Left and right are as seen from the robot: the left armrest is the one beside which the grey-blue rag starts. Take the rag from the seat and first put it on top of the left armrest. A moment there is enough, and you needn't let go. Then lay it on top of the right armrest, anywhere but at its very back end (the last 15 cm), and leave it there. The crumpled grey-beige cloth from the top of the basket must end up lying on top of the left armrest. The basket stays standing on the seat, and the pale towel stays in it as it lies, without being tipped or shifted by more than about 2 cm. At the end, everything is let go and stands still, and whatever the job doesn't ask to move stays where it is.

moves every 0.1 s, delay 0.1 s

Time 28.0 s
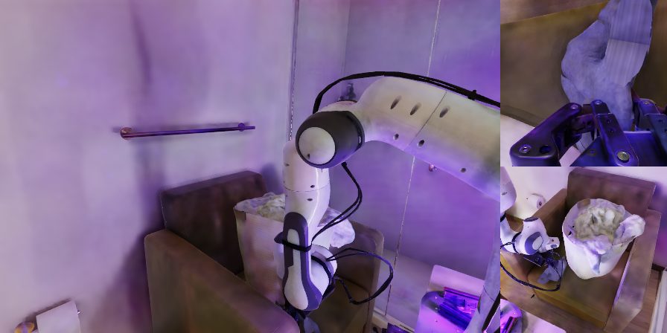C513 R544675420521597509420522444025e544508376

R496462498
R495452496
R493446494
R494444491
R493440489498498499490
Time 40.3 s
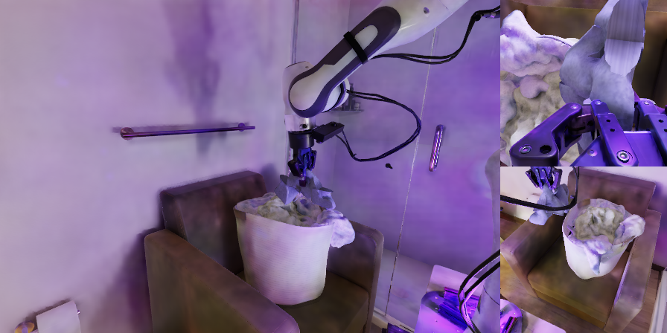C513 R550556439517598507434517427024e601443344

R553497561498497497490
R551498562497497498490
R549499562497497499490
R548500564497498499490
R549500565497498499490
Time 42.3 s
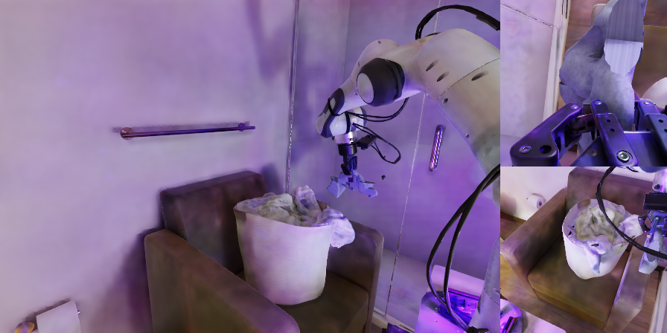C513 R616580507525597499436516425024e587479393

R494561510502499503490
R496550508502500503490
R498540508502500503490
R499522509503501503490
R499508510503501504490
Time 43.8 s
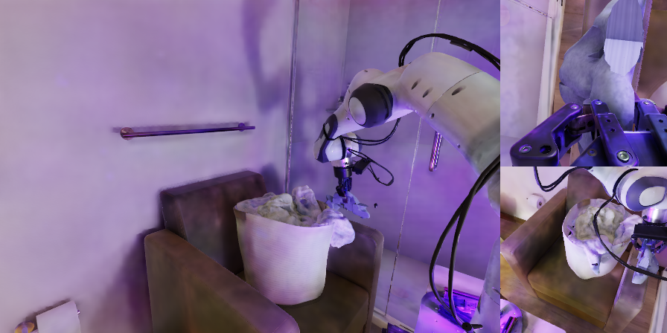C513 R614601509523597501436516425024e586489399

hold
hold
hold
hold
hold
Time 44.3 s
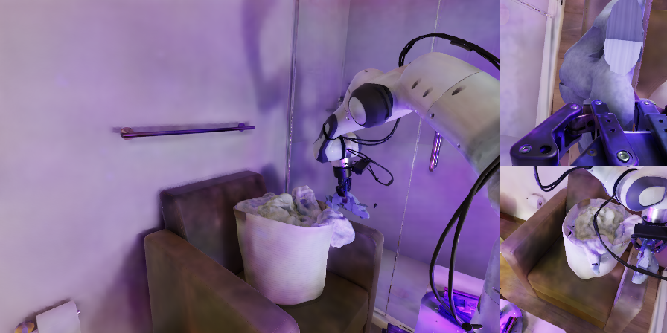C513 R614601509523597501436516425024e586489399

hold
R500507497
R498516496
R501521492
R504525489
R510523486
R515520484
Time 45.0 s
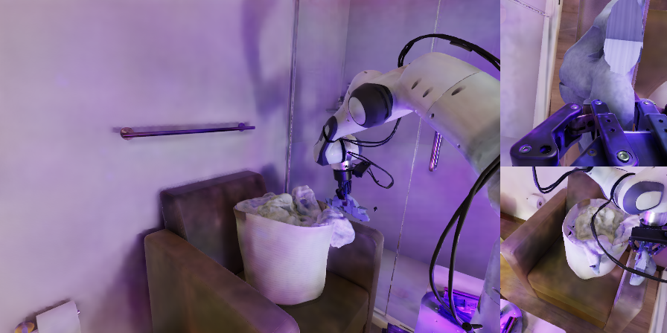C513 R614605507522598501436515425024e586489399

R515517484
R514514484
R510513487
R506512490
R503510492
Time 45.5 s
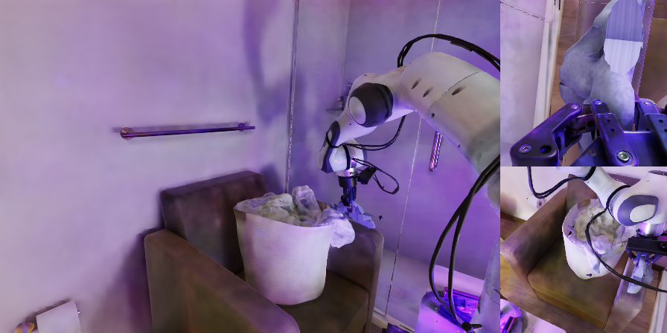C513 R618610503523597501436516425024e586489399

R501509494
R499508495
R499508496
R498507496
R498507497
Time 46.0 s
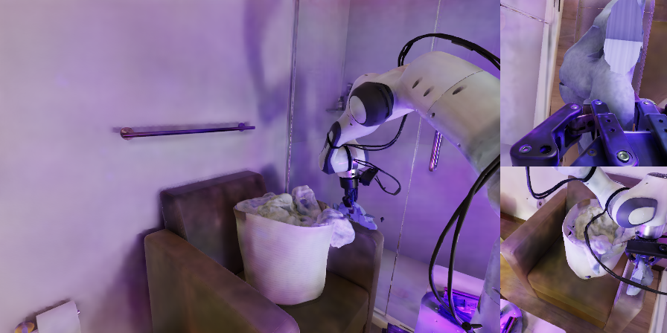C513 R619610502523597501436516425024e586488399

R497506498
R496505499
R496505499
R496505500
R496505500
R495504500
R495504500
R495504500
R495504500
R495504500
R495504501500499501540
R495504501500499501540
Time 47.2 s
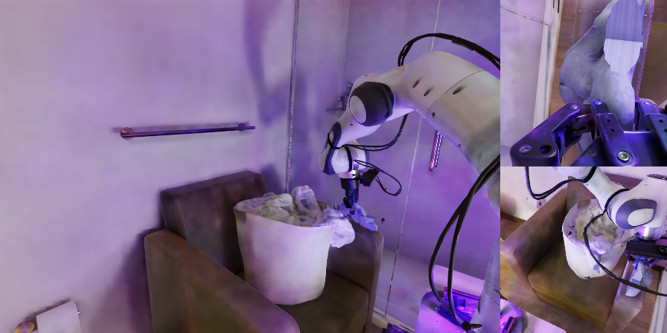C513 R620611502523597501436516425024e586488399

R495504501500500501540
R500502501500500500535
R504500502500500499526
R506499502500500499517
R505498502500500499508
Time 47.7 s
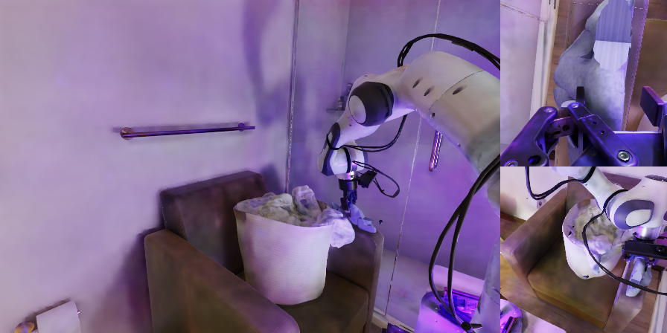C513 R617613501522598501436515424068e586488399

R504498502
R503498502
R502498502
R501498502
R501498502
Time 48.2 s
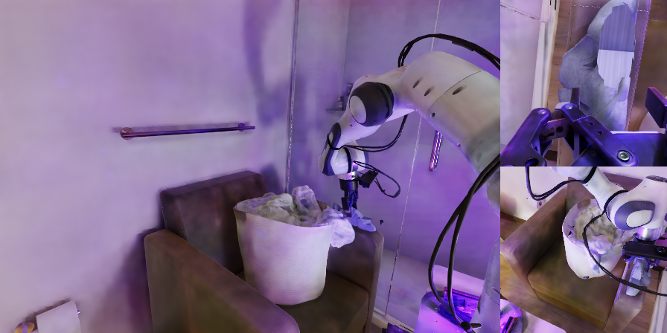C513 R618612501522598501436515424068e587489399

R501499502
hold
hold
hold
hold
hold
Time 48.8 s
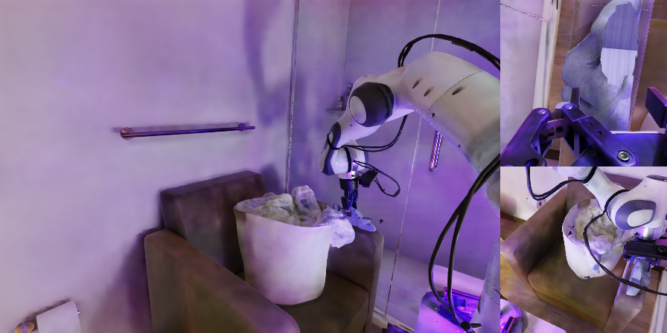C513 R618612502522598501436515424068e587489399

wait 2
R500499498
R500499498
R500486498
R501474498
R501456498
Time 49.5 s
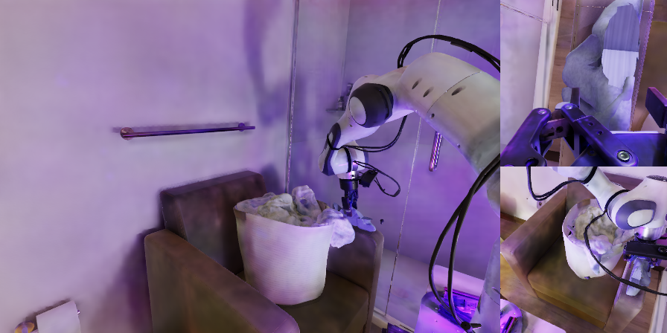C513 R619611502523597501437516424068e587488399

R500442496
R494433493500503502500
R488430491500504503500
R474432488500507505514
R463435486501510506514
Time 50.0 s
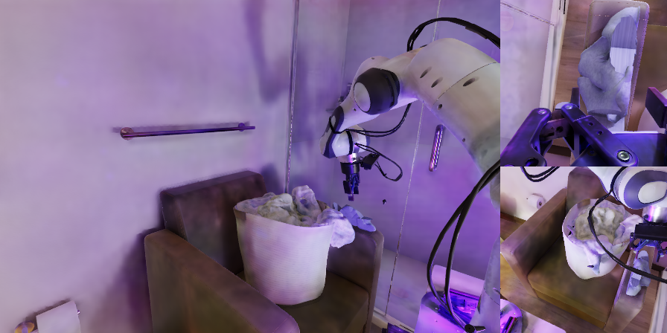C513 R618589504523597501436515424070e587479394

R449446483501512507519
R440455481501513508509
R433470478501514507507
R429481476501514507500
R426491475501513507500
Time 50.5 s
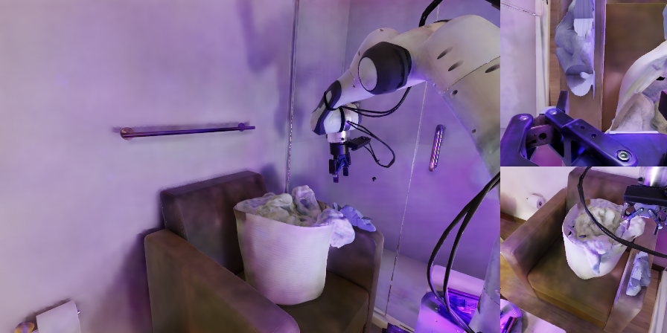C513 R600574501517599500428512432089e584471387

R425498473501513508500
R425500472500513509500
R425500471500513510500
R425499471500513510500
R425498471500514510500
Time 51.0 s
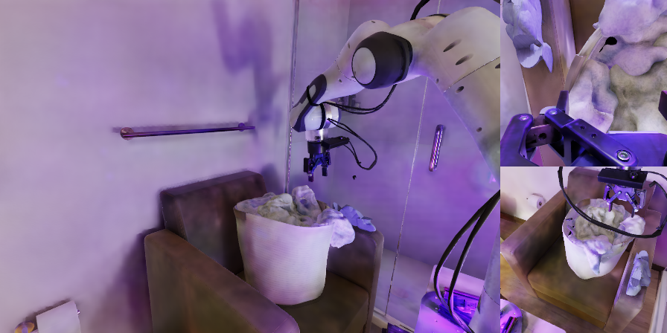C513 R570573495511599500419509442089e577469381

R427498472500513510500
R431498474500513510500
R444497478500511509500
R455497483500510508500
R472497489501508506500
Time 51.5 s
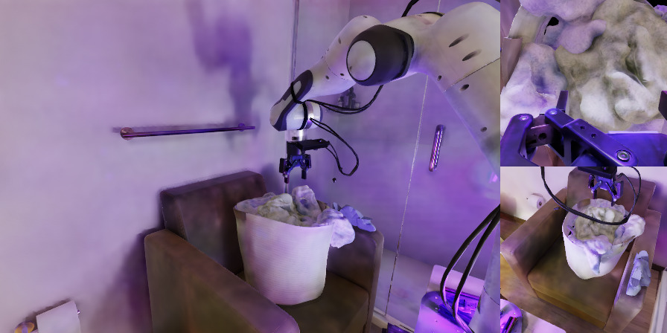C513 R547573488505600499413504451089e573469378

R483496494501506505500
R490496496501505505500
R492496497501504505500
R493497497501504505500
R493497497501504505500
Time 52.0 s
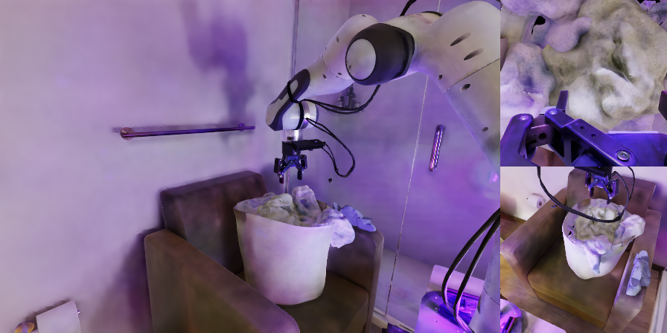C513 R544573488504600499412503452089e572469377

R494498497501503504500
R496499496500502503500
R499500496
R500500497
R501501498
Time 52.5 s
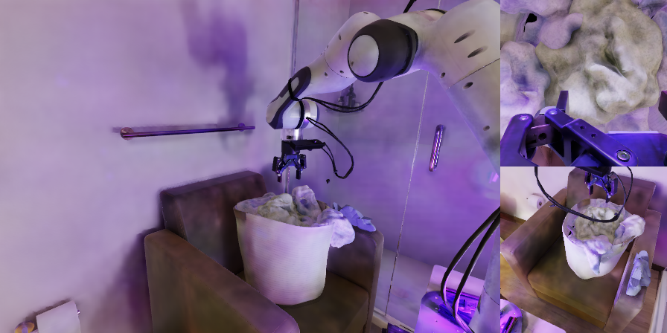C513 R543572487500600500411500455089e572468377

hold
hold
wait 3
R500512502
R500525502
R500542503
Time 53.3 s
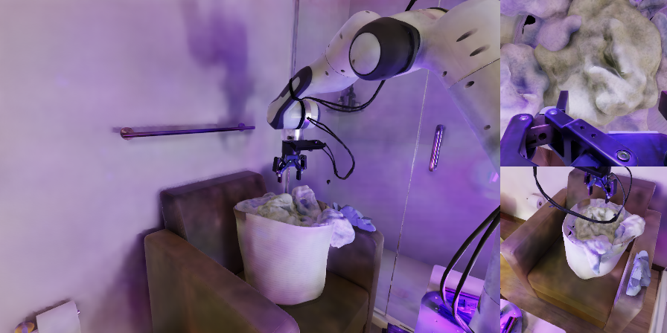C513 R543573487500600500410500455089e573468377

R500555504500498499500
R501557506
R501553507500497499500
R501546507500497499500
R500540507500497500500
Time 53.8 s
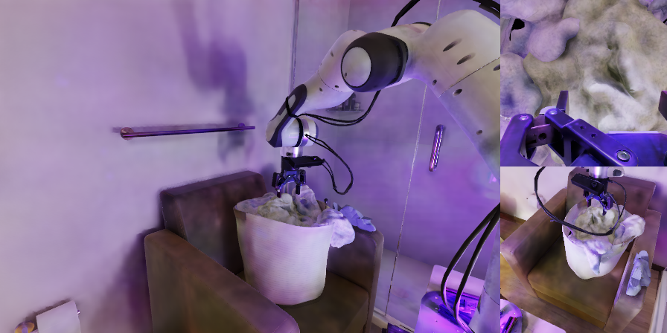C513 R543590486500600500410500457089e570473380

R500537507500497500500
R500536507501497500500
R500535508501497500500
R500535508501496500500
R500526507500496500500
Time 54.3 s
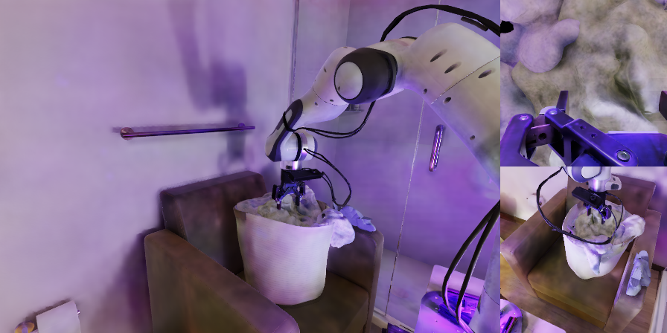C513 R543602486500600500410500457089e569478384

R500518507500496499500
R499513506499497499460
R498511506500497499460
R498510506500497499460
R497512503499496499460
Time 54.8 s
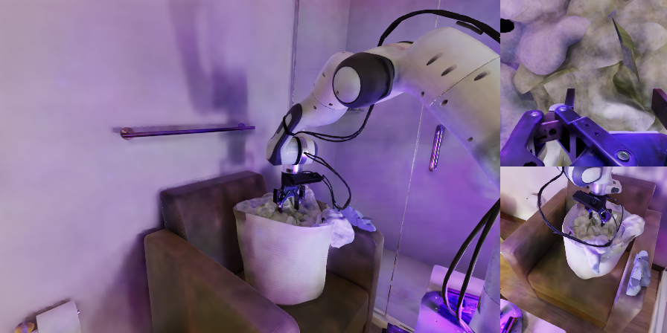C513 R543604487499600501410500457072e568480385

R496513501499496499460
R497513501499497499460
R499512502499498499460
R501510502499499499460
R502509502499499499460
